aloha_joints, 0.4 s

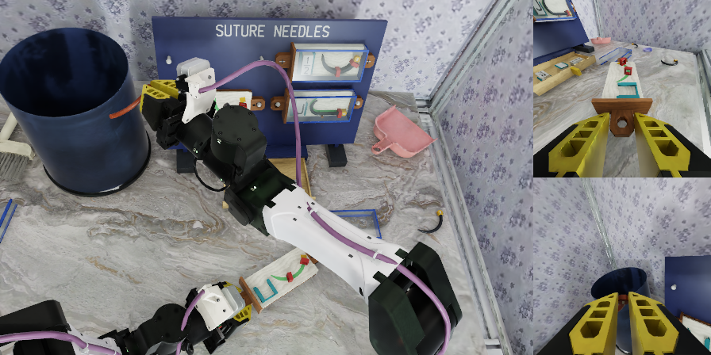R joints 41 112 90 27 -4 14, 450 106 339, 70 71 8, 70 -67 -25, 11. L joints -63 104 21 63 -2 -1, 199 -42 57, 49 -80 -34, -85 -52 0, 28. Camera -1 2 841, 51 -11 -85, -4 -99 11
[-1.095, 1.809, 0.364, 1.107, -0.040, -0.023, 0.30, 0.720, 1.956, 1.562, 0.479, -0.066, 0.252, 0.12]

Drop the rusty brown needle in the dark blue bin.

[-1.095, 1.809, 0.364, 1.107, -0.040, -0.023, 0.15, 0.732, 1.964, 1.591, 0.578, -0.071, 0.268, 0.00]
